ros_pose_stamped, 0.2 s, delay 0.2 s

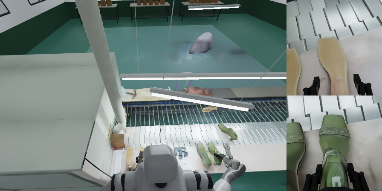R 257 -637 99, 57 -8 -82, -13 -99 0, 49. L 240 111 97, 69 -14 -71, -23 -97 -3, 65. Camera -95 79 1362, 68 0 -74, -2 -100 -2
right_pose: {position: {x: 0.2571, y: -0.6366, z: 0.0987}, orientation: {x: 0.952, y: -0.062, z: 0.300, w: 0.021}}
right_gripper: {position: 0.0487}
left_pose: {position: {x: 0.2396, y: 0.1109, z: 0.0972}, orientation: {x: 0.918, y: -0.113, z: 0.379, w: 0.029}}
left_gripper: {position: 0.0648}

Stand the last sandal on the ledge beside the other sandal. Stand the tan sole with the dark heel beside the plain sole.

right_pose: {position: {x: 0.2533, y: -0.6370, z: 0.0975}, orientation: {x: 0.951, y: -0.065, z: 0.303, w: 0.019}}
right_gripper: {position: 0.0116}
left_pose: {position: {x: 0.2398, y: 0.1109, z: 0.0972}, orientation: {x: 0.918, y: -0.113, z: 0.379, w: 0.029}}
left_gripper: {position: 0.0663}
